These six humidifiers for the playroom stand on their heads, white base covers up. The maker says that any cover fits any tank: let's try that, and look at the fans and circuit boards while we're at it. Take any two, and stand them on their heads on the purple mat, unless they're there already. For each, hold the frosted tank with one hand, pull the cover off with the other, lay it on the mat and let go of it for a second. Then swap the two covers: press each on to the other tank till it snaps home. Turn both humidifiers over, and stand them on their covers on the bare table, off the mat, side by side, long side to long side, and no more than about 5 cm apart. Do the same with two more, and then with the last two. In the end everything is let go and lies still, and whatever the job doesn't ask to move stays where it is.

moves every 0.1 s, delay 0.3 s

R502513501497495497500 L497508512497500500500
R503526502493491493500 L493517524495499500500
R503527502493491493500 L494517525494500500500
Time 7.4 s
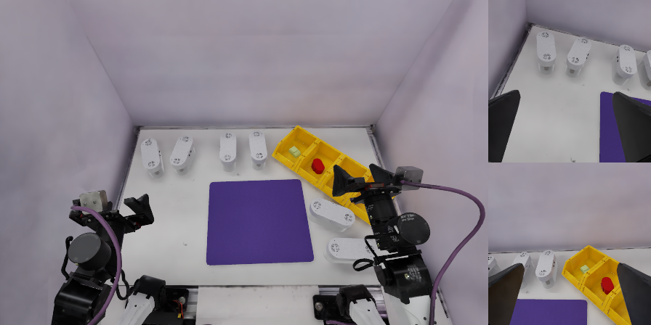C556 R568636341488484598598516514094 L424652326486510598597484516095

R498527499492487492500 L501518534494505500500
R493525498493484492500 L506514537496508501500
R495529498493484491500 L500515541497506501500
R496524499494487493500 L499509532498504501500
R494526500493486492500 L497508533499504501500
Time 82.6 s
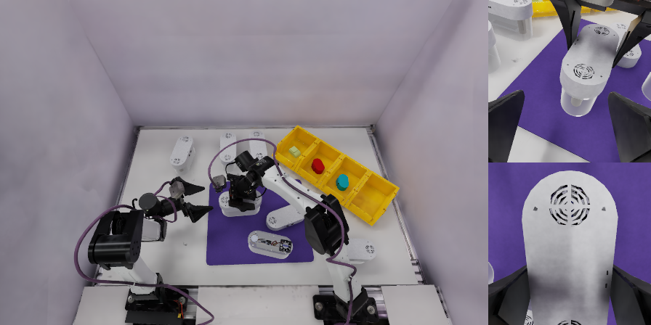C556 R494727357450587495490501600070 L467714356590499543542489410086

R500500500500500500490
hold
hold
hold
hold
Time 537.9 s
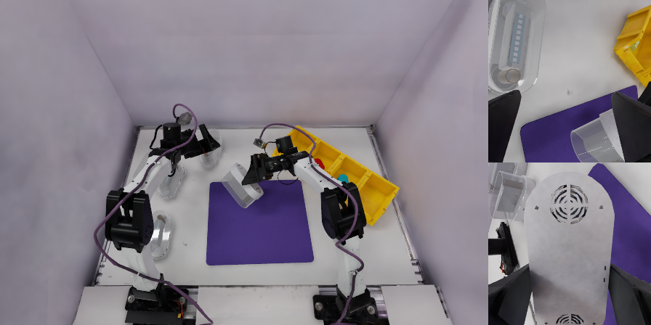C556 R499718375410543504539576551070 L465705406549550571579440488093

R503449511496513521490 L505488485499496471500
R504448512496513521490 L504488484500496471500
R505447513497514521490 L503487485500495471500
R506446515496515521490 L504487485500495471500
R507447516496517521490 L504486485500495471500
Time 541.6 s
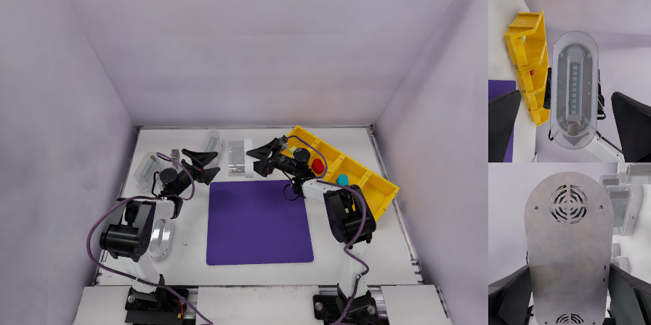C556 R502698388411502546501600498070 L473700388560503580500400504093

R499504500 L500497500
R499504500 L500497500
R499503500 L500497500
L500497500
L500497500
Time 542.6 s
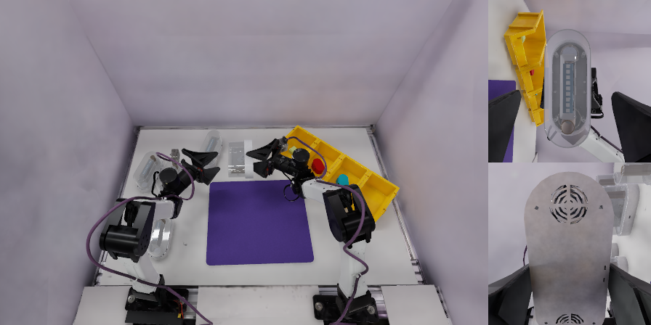C556 R502699389411503546501600497070 L473699388560503580500400503093

L511499506
L517498509501502499500
L521499512
L521505511
L521511510496499500500
L522514507495499500500
L523513507496499500500
L516513508496498500500
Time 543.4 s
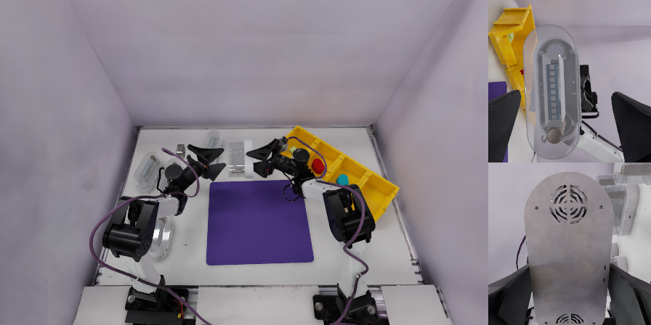C556 R502699389411503546501600497070 L479695389563499578500400499093

L514513508496498500500
L511513508496497500500
L512513508497498500500
L510513507496498500500
L507513507497499500500
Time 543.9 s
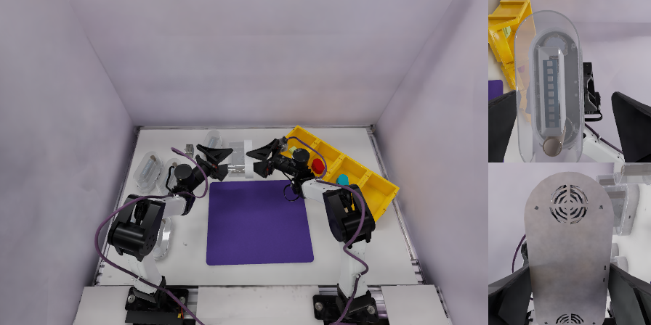C556 R502699389411503546501600497070 L487695390563500577500400499093

L503512507497498500483
L501512507497498500483
L500511506497499500460
L500509505498499500460
L500506505499499500460
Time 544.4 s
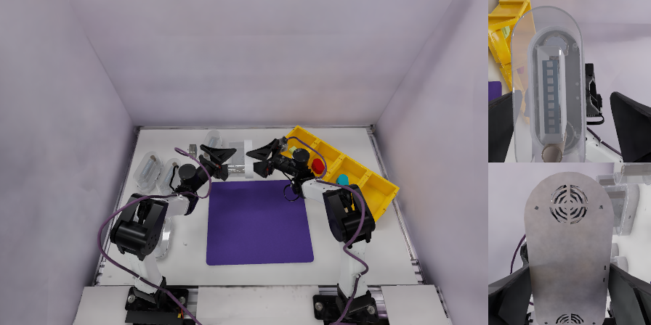C556 R502699389411503546501600497070 L489696390562501578500400501079

L500502504500500500460
L500502504500500500460
L500502504500500500460
R500504500500500500525 L500502504
R500507499500500500525 L500501504
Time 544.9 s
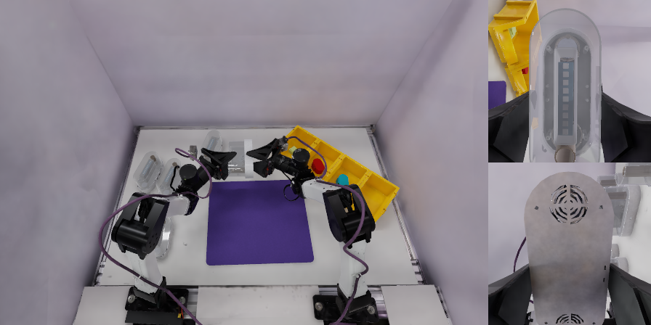C556 R502699389411502546501600498070 L489698390562502578501400503061

R500509499499500500524 L499502503
R500511499 L499495501
R500510499 L500492500
R500510499 L500492500
R501510499 L500493500
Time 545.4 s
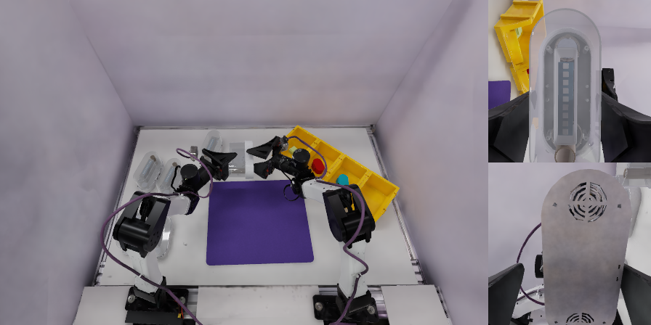C556 R502699389412501547501600499094 L490701391562505578502400505061

R501511499 L500493500
R500510499 L500493500
R500509500 L500494500
R500505500 L500494500
R500502500 L500494500
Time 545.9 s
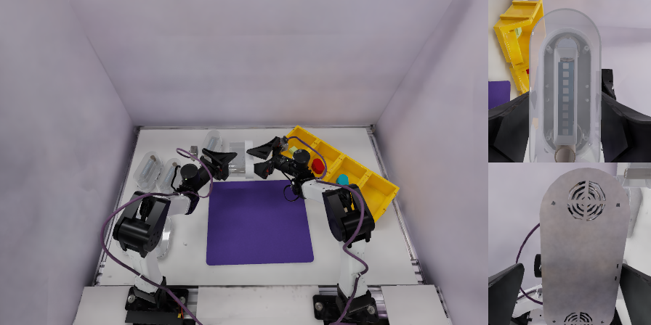C556 R502700389412501547500600499094 L490701391562505578502400504061

L500494500
L500494500
L500495500
L500495500
L500495500
L500496500
L500497500
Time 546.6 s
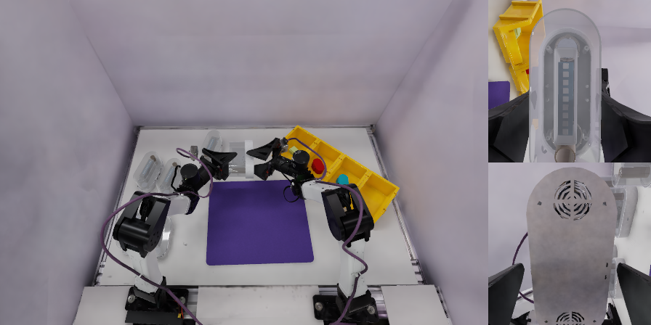C556 R502701389412502547501600498094 L490700391562504578502400504061

L500498499
hold
hold
R500496500
R500494500
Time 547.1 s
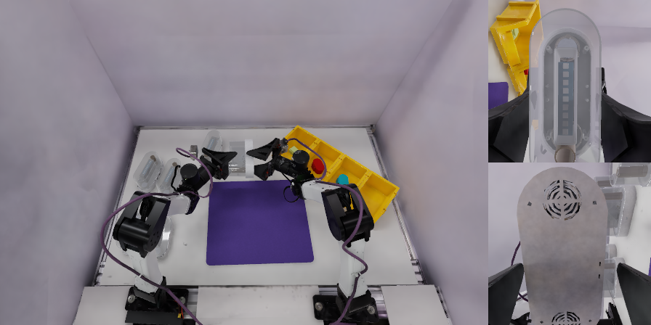C556 R502702389412503547501600496094 L490700391562503578501400503061

R504494500
R507493500
R512493500
R515492500
R525491501 L489500500500500502490
R531489502503500500500 L479500500500500504490
R537487496507499495500 L476501504502501512490
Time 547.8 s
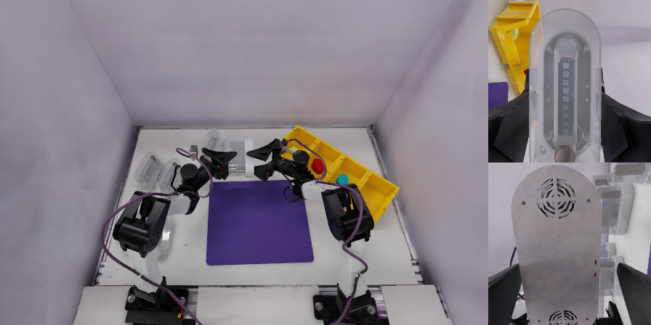C556 R503703389411504546502600495094 L490699391562503578501400503061

R542484492512498490500 L477500507503503519490
R539481481516496484500 L488503510503505525490
R534477474520494480500 L500508512502507529490
R528480466521493478500 L507515512500508531490
R525486463520493477500 L508522510498507532490
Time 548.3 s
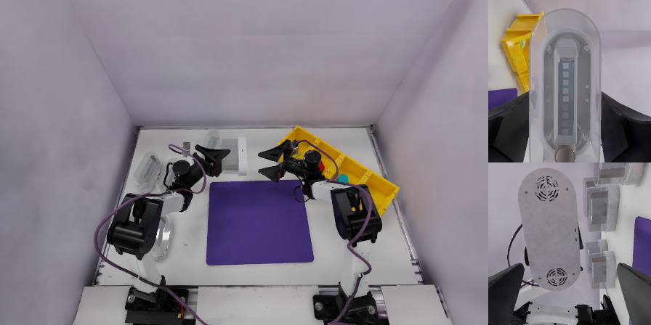C556 R515705389412508547506600495094 L483697394560506579510400500061

R526494462519493476500 L508525509497507533490
R527498463517494476500 L508527508497507533490
R528500463517494476500 L509530509497506534490
R528499462517494476500 L508534510496506534490
R528499462516494476500 L507541511495505535490
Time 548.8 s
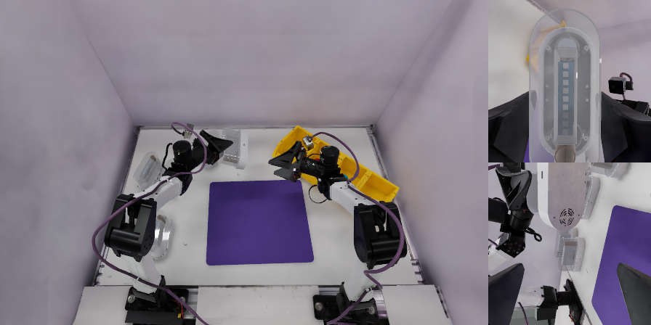C556 R525697378413519545529594518094 L484694402561519577540409491061

R529500462516494476500 L505547511494504535490
R530501463516495475500 L504548510493504536490
R531503463515495475500 L504545509494504536490
R530503463515496475500 L503542510494504536490
R530503463515496475500 L502540509495504536490
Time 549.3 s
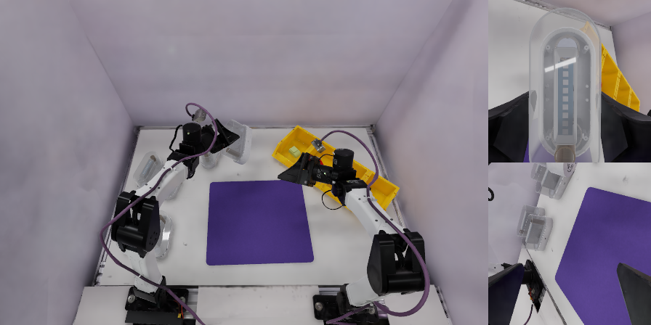C556 R534694365416533544550578538094 L488692408555533576567428483061

R531503463515496475500 L500540509495504536490
R531502464515496475500 L499542508495504536490
R531503465514495475500 L497545507495504536490
R531504464514495475500 L496546506495505537490
R531504464513495475500 L492550503494505537490
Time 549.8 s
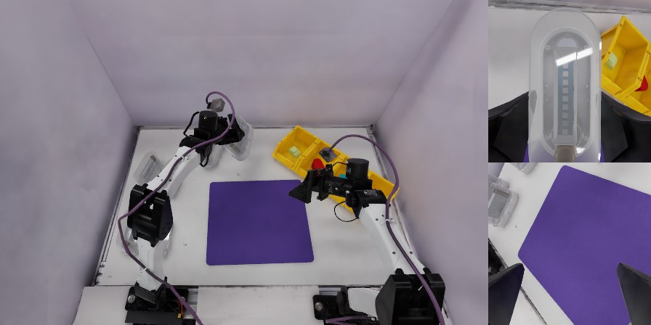C556 R544692352425545549566552554094 L492694415543548576587456478061

R531504464513496475500 L489552500494504537490
R529503466512496477500 L484559497494503529490
R526503470510496479500 L481562495493502521490
R522505475508497482500 L481562495493502514490
R516506483504497487500 L484554495493501511490
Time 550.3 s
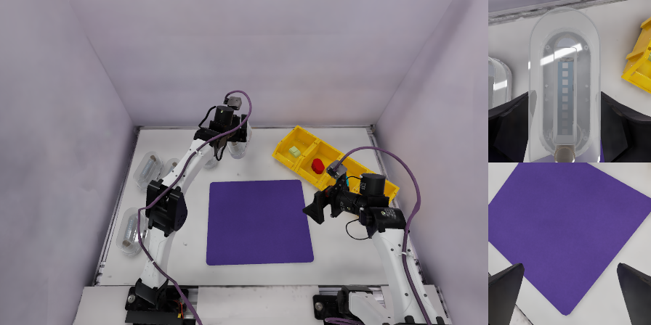C556 R554690340436553555573521565094 L493701421529557577596487474061

R510507490501498492500 L487545497495501508490
R506506496500499495500 L487536500497501506490
R504505498 L487536501497500506490
R504504499 L486538498495500506490
R503504500 L488535497495500506490
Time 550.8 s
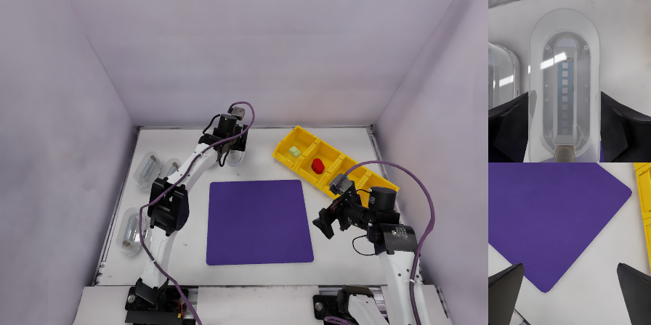C556 R560690332443557559573502568094 L491713419524562574596496472061

R502502500 L490536496495501506490
R502501500 L491538495494501506490
L491539494494501506490
L491540495494501506490
L490539494494501506490
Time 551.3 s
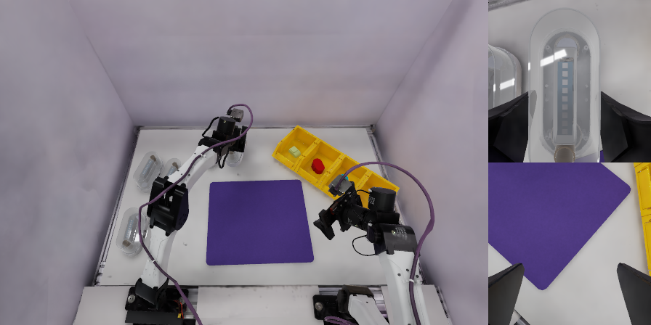C556 R561691332444558559573500569094 L490716421524561575596497472061

L490537494494501506490
L490535494493501506490
L490533494493500506490
L490532494493500506490
L491532494493501506490
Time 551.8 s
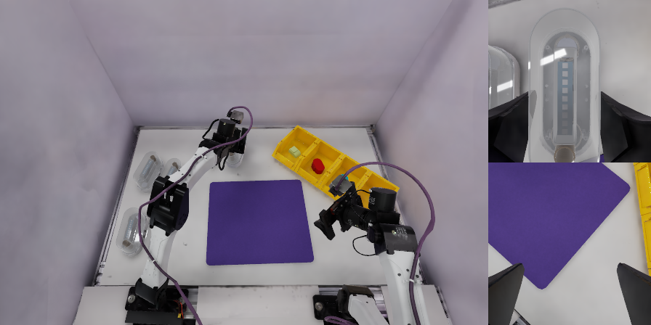C556 R561691332444559559573500569094 L490718421524561576596497472061

L491530494494501506490
L492527494494500505490
L495518494496500504490
L498506497
L500498498
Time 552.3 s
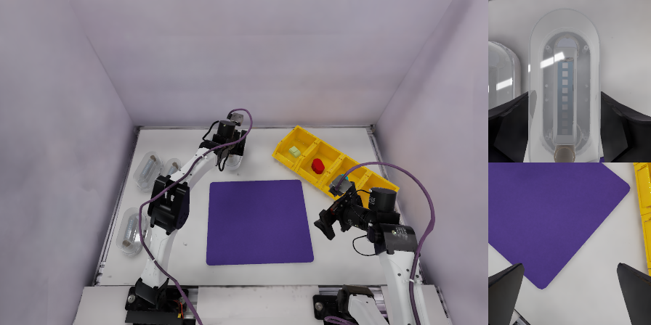C556 R561691332444559559573500569094 L488723420523563574596499472061

L501495499
L501495499
L501495499
L501495499
L501494500
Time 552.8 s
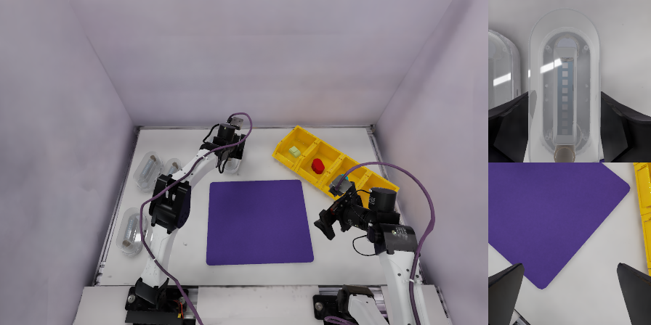C556 R561691332444559559573500569094 L487727419521566572596501472061

L501494500
L501494500
L501494500
L501494501
L501494501
L500495501
L500495501
L500495501
L501495501
L501495501
L501497501
L501500501
L500503501
L500505501
L500506501
L501508501
L501505501501500499519
L501503501501500499519
L500503501500500499519
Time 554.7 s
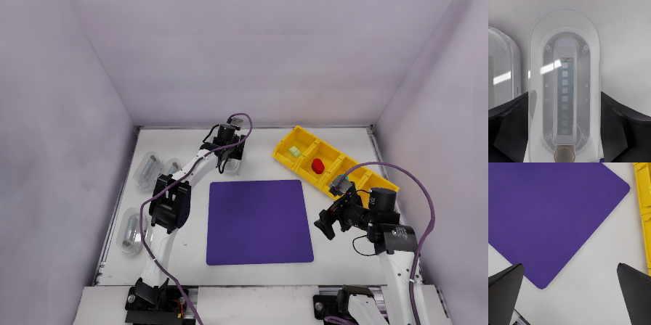C556 R561691332444559559573500569094 L487728419520567572596501472061

L500506498
L499502496
L500496495497500501500
L499476496497500501500
L499458495497500501500
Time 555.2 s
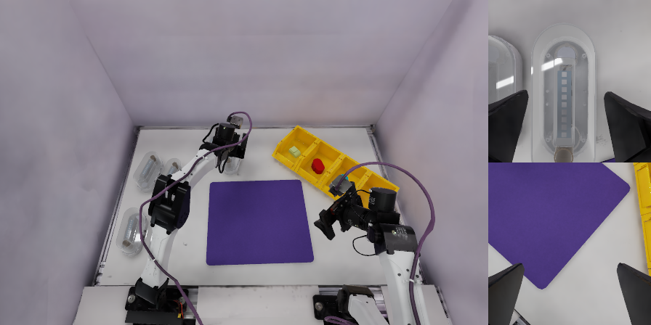C556 R561691332444559559573500569094 L487725420521564574596501472078

L494445491499500500500
L490444482500500500500
L481465469501500500500
L476485462502500500500
L477509465500500501500
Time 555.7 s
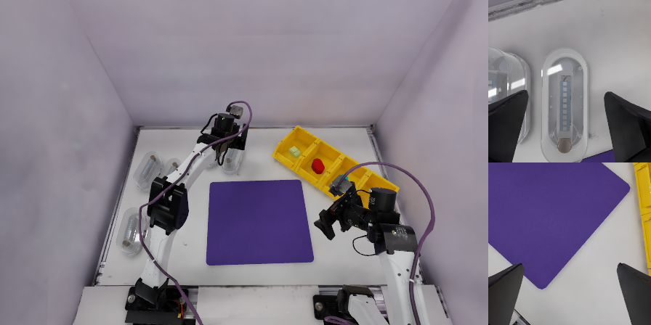C556 R561691332444559559573500569094 L488709422523560577596500472078

L476516471503500500500
L476515476506500500500
L473516472506501499500
L473506471509501498500
L476498474511501497500
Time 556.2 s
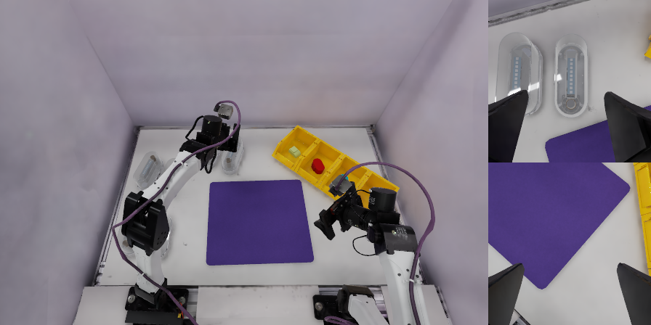C556 R561691332444559559573500569094 L480696406524552582596499473078

L479500476510502498500
L485506481507503499500
L489512485504503499500
L492518488502503500500
L494521488500503500500
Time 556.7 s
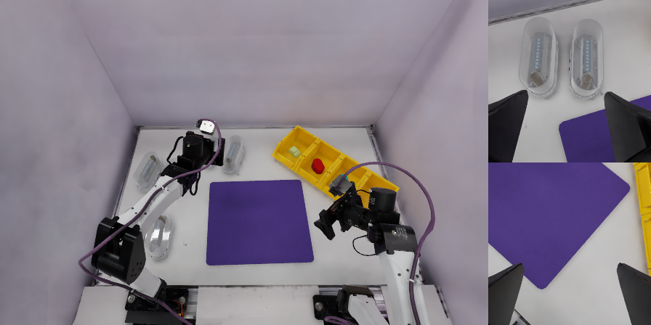C556 R561691332444559559573500569094 L470691395523540589597500475078

L495521490499503501500
L496521491498504501500
L496521493497504501500
L497524492497503501500
L497525492496503502500
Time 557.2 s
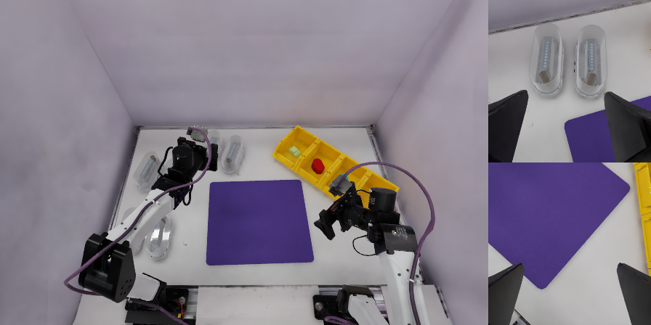C556 R561691332444559559573500569094 L465688390524531592597500475078

L498526492496503502500
L499526495495503502500
L501527497495503502500
L502528499494503502500
L502529499493504503500
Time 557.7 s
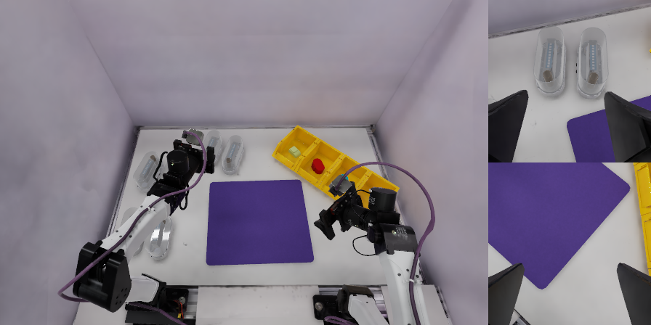C556 R561691332444559559573500569094 L463687387524528593597500475078

L502529499493504503500
L502529499493504503500
L502528499493503502500
L502525500494502502500
L502518501496501501500
